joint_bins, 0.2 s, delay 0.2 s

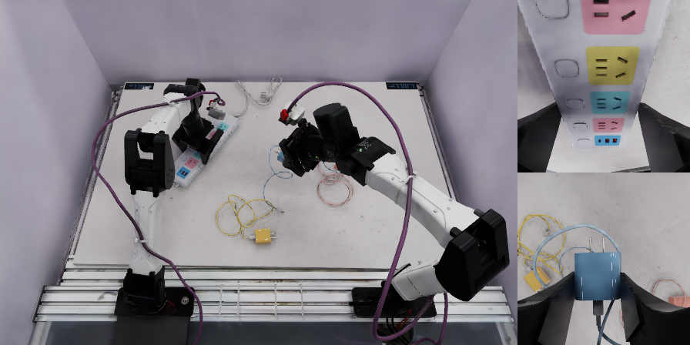R joints 34 81 69 -26 -15 -12, 311 -46 226, 48 65 -59, 81 -59 1, 43. L joints -8 140 123 -70 3 23, 451 244 33, 3 -6 -100, -52 -85 3, 82. Camera -179 11 962, 52 3 -86, 1 -100 -3

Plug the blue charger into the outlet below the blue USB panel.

128 128 128 128 128 128 0 128 129 129 127 128 128 255
